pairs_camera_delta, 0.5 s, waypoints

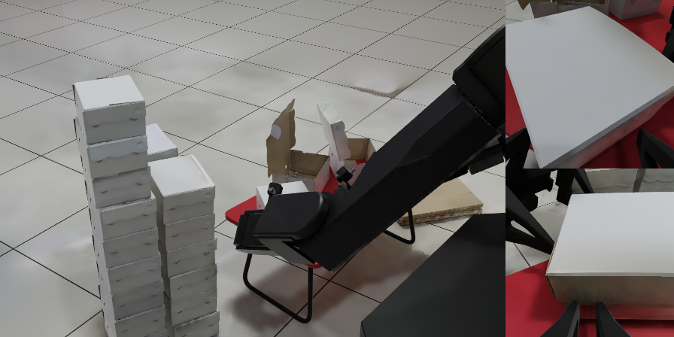R 153 119 1484, -92 40 -3, -24 -47 85, 12. L 63 130 1446, 31 -5 95, 94 15 -30, 80. Camera 871, -1 -87 -49

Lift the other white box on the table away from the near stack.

R: position x=-1 y=-10 z=+29 rotation rx=-0.8 ry=-0.9 rz=+2.7 grip=+24 | L: position x=-6 y=-11 z=-9 rotation rx=-0.4 ry=-0.7 rz=+0.1 grip=-1
